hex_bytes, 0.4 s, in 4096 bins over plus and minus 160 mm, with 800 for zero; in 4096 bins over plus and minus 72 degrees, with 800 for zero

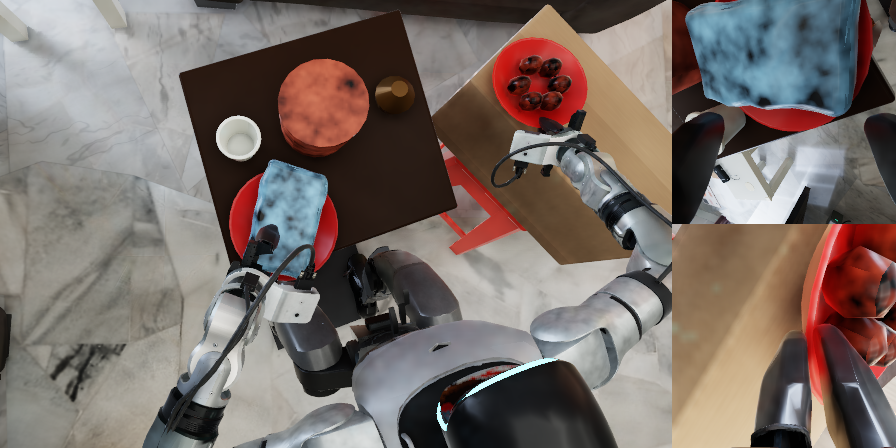R 481 854 247, 0 78 63, -2 -63 78, 5. L -9 740 10, 16 89 44, -31 47 -83, 78. Camera 1615, 13 99 8, 99 -13 0

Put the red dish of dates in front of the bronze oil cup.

80A8047E78067FE800FFF800800800800800800016
